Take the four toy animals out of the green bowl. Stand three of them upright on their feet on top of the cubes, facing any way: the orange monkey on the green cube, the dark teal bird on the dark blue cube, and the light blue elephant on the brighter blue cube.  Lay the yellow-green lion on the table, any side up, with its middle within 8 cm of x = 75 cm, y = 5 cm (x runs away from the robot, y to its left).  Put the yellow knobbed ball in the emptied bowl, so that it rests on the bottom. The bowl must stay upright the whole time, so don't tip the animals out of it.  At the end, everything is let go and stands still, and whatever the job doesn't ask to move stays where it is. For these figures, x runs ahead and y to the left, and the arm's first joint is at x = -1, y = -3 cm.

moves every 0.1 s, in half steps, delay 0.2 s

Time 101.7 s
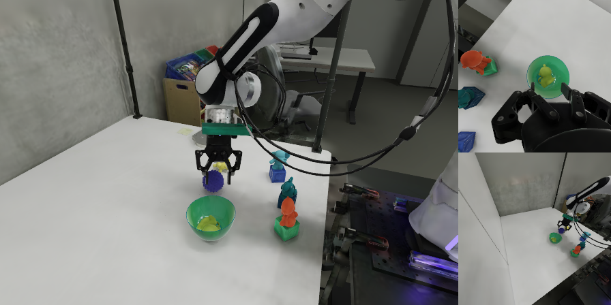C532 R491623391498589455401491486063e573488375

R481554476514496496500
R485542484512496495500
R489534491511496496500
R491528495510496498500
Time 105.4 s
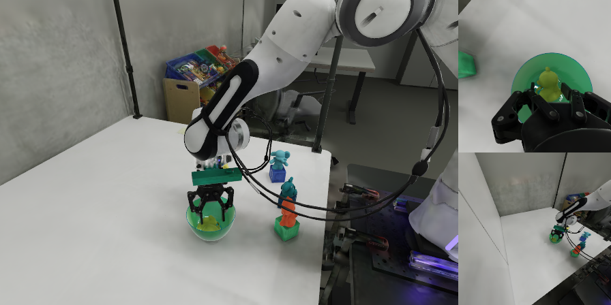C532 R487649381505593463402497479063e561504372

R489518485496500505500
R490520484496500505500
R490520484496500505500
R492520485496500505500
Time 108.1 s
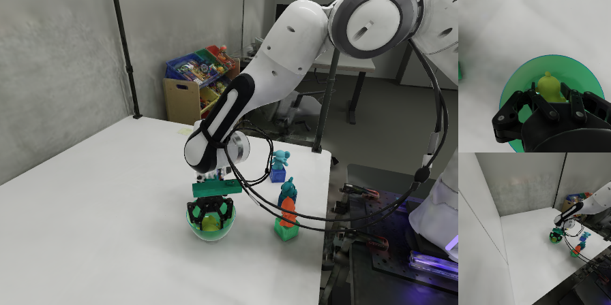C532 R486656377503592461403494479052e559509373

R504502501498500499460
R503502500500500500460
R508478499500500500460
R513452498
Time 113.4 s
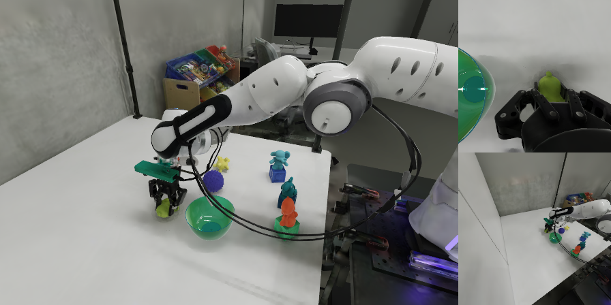C532 R445656399484593466409499541050e555545377

hold
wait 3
R501500498500500500526
R501502498500500500526
R501502498500500500526
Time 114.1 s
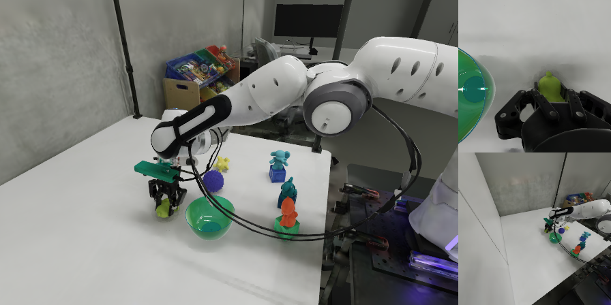C532 R445656399484593467409499541050e555545377

R501502498500500500519
R506476508500500500510
R510452516
R521420534
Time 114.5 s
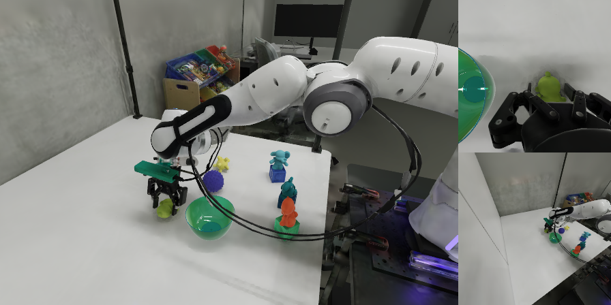C532 R445656399484593467409499541076e555543377

R531396546501500498500
R550400558501498496512
R566414561502496494512
R575434560504494493510
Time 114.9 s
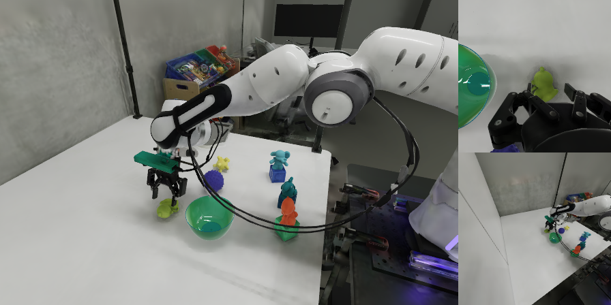C532 R445646406483593469410497543078e556537378

R580452560507494492500
R583464560509492492500
R585468561509492492500
R565474541508492494500
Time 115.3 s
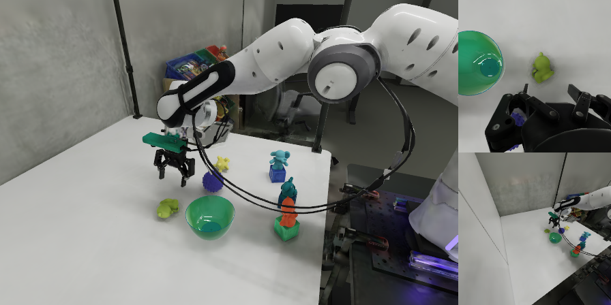C532 R453638417485595472410498543088e557526381

R562474544507494495500
R564472548510492495500
R570472559512492495500
R558474546508492497500
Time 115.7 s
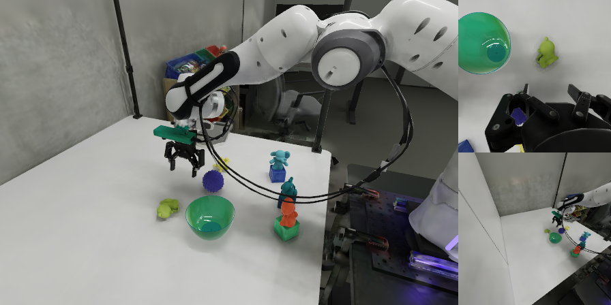C532 R461636426488596475409500542088e559521382

R558474549508494497500
R560472553510494498500
R566472561511492496500
R554476545510492498500
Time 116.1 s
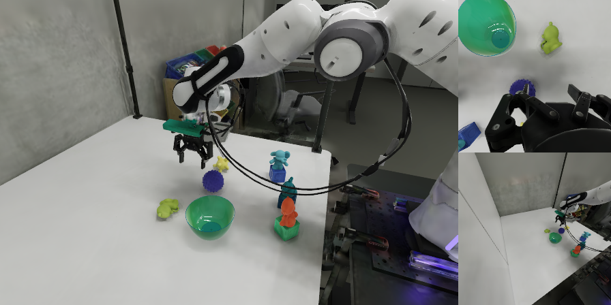C532 R468633435491597479409500542088e561517384

R554474548510492498500
R556474552511492496500
R562472563513492498500
R550476546510492498500
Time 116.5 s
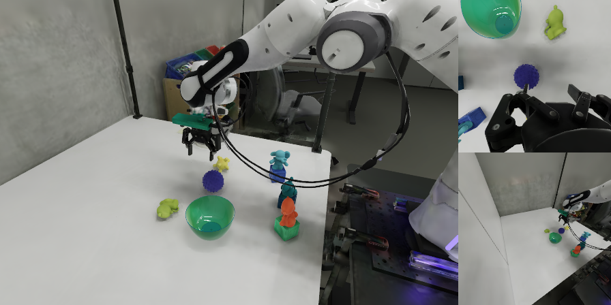C532 R474630442493598483409501541088e562514385

R553476549510492498500
R556474552510492498500
R561472561513492498500
R550476546510492498500
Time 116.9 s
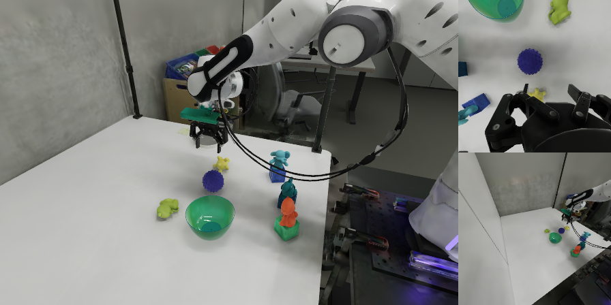C532 R482628453496599488408501540088e564511387

R548492545510492498500
R547506541513492498500
R545516540513492498500
R542518537511492496500e512490511
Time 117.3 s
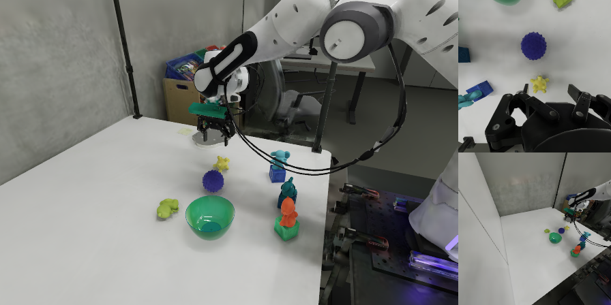C532 R488626461498600493408501540088e566509388

R530512526510492498500
R518516516507492501500
R508522507504492501500
R503526500504492501500
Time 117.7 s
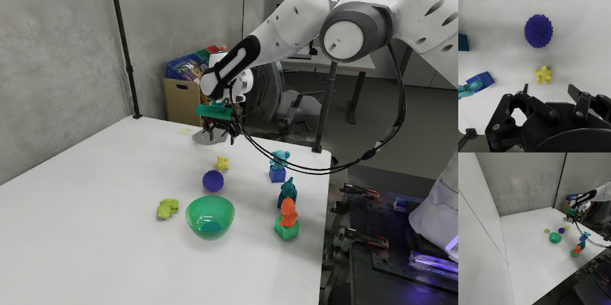C532 R494628467500600497408501539088e566510389

R500528500504492501500
R499530502504492501500
R499528502504492501500
R497528503506492502500
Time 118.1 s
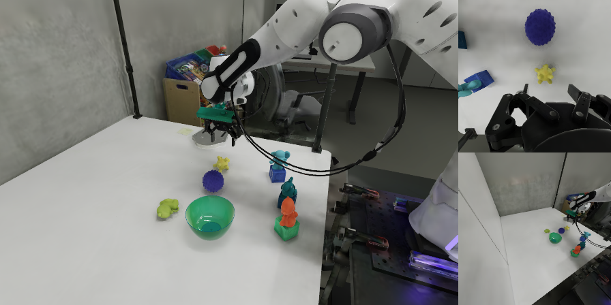C532 R495631467501600498408502539088e566511389

R496524502506492502500
R496518502504492501500
R497512500504494501500
R494506500503494503500
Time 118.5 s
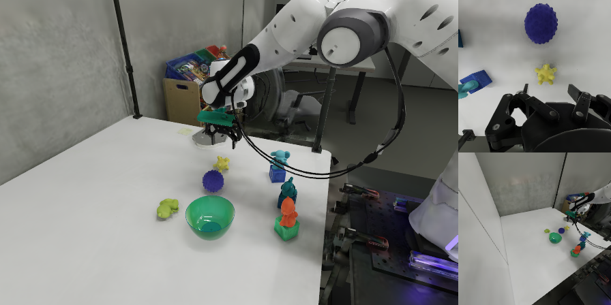C532 R495634467501600499408501539088e565512389

R494504500503494503500
R494504500503494503500
R494504500503494503500
R496504499502494501500
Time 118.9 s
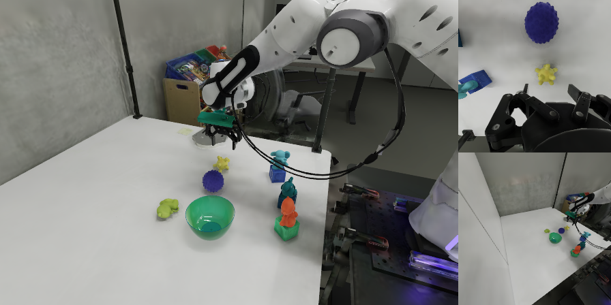C532 R495634467501600499408501538088e565512389

R501504498
R503504500
R504502501
hold
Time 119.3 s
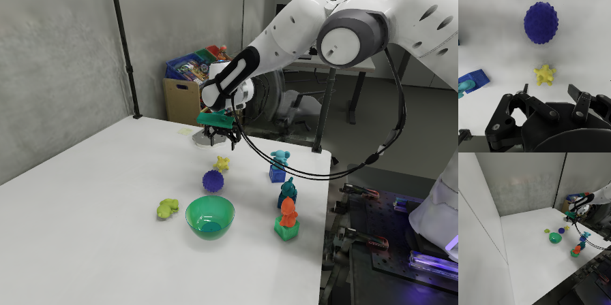C532 R494635467501600500407500536088e565512390

hold
hold
hold
hold
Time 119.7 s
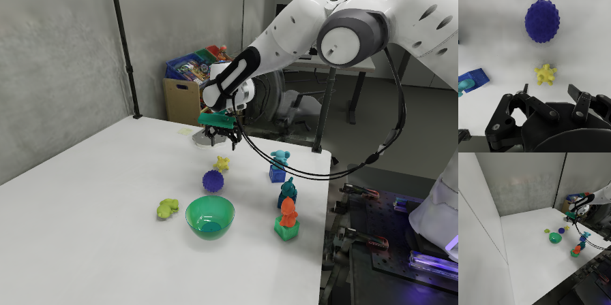C532 R494635467500600500407500536088e565513390

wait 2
R496524502
R492552503
R492576506
R492590509
R488588514
R485580514
R481564515
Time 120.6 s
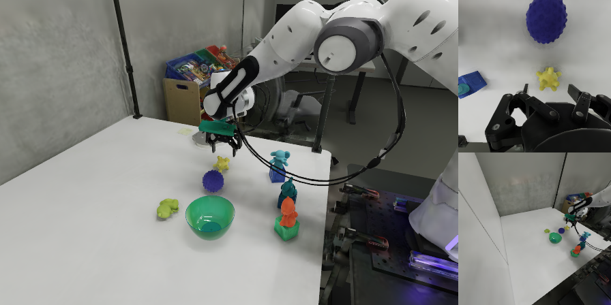C532 R496645466501600500406502535088e564518391

R480550514
R480538514
R481530513
R482520511
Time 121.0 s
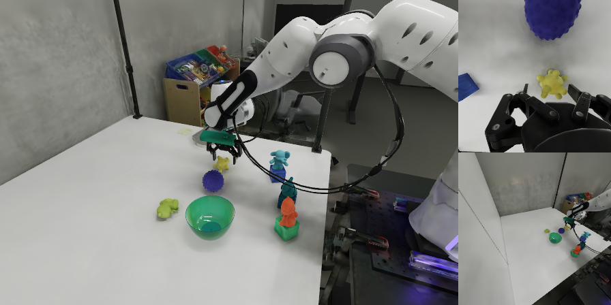C532 R496653466502600500406502535088e563524392

R484516510
R484512510
R485510508
R485510508500504503460
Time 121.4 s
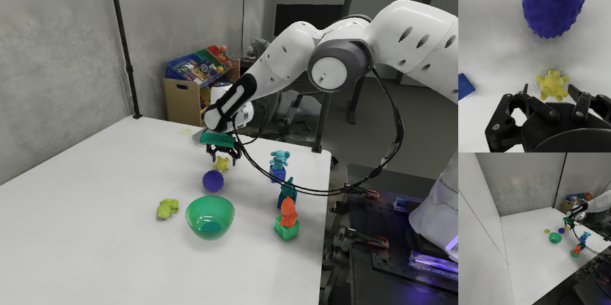C532 R495654467502600500406502534088e563526393

R486512507500504503460
R488512505500504503460
R490510502499504502460
R493506502499502502460
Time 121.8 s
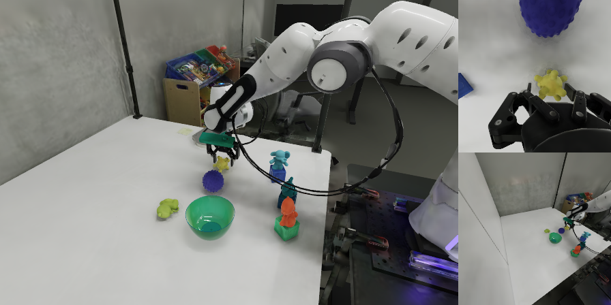C532 R494655467501600501406501535070e563527393

R497502500499502502460
R500498497499500502460
R501498498500500500461
R503498497500500500461
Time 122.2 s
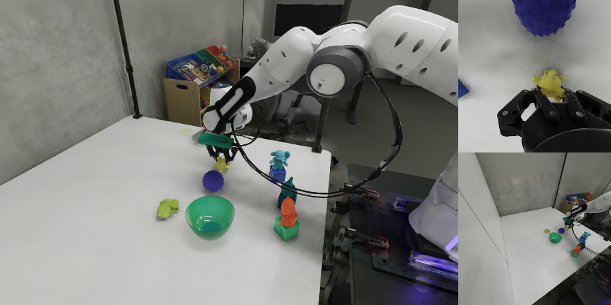C532 R493656468500600500407500536040e563529394

R503498497500500500461
R503472497
R503444497
R502412494
R506386490
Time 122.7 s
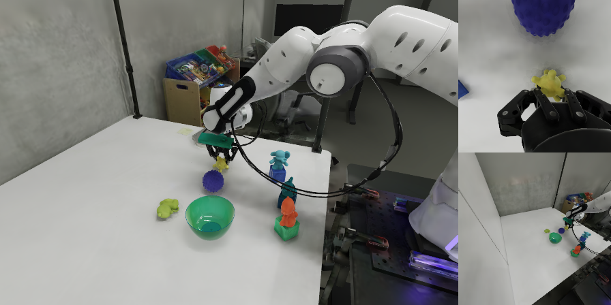C532 R493655468499600501407499536039e563527393

R515374462
R523370438498500493490
R527390412497500492490
R533410396497500492490
